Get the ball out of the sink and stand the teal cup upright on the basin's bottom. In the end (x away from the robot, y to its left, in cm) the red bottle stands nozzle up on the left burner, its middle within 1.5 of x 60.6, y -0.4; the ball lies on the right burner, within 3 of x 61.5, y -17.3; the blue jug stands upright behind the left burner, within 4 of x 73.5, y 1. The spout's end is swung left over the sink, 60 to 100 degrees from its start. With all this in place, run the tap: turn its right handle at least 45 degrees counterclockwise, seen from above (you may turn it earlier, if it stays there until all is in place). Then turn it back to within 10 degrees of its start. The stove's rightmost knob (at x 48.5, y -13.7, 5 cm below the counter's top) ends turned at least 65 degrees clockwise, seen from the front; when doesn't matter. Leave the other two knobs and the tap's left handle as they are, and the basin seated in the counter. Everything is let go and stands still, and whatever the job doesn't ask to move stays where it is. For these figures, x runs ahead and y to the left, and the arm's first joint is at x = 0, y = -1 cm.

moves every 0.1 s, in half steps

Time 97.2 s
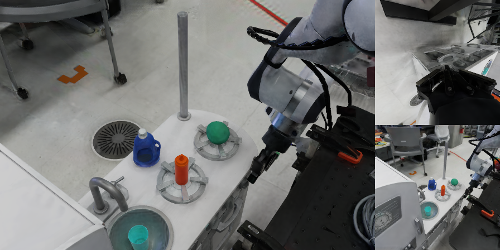C548 R549720391457582463450444434000e580562358

R490496497
R488494496
R488496496
R490496497
R490496499
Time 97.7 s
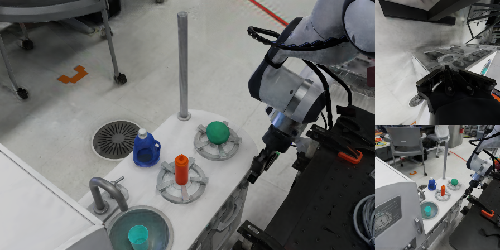C548 R549719391456582462450443435000e581562358

R490496499
R497496493
R504494486
R515490478
R526486472
R534474465
R540460459
R536434461
R531410466
R520394477
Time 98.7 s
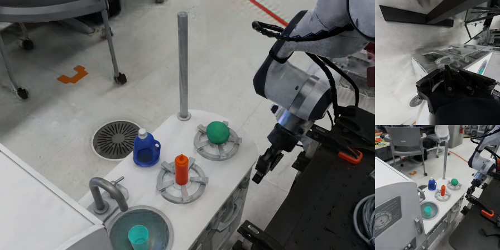C548 R551714389456581461450442436000e581556359

R513384484
R500390500
R491398509
R494422501
R501446490497496495500
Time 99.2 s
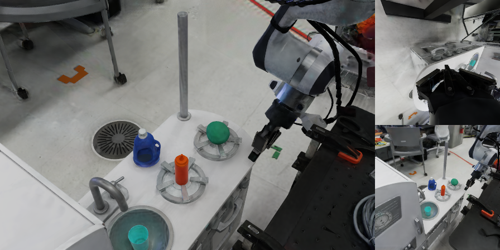C548 R547699396454581464451443434000e580544359

R512468475497496495500
R519482468495496495500
R523486465495496495540
R523486467495498495540
R523486469497498495540
